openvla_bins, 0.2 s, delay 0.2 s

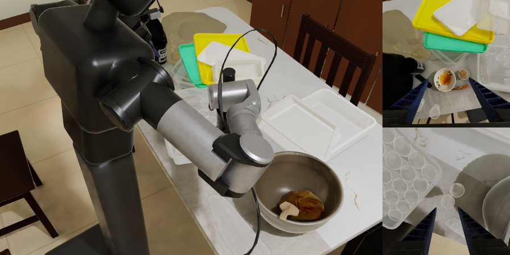R 131 97 1176, 10 60 79, 83 38 -40, 55. L -145 -317 1478, 54 46 70, 35 64 -68, 103. Camera 978, -1 -72 -70

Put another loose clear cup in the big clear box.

129 132 130 128 128 128 136 128 128 128 128 128 128 255
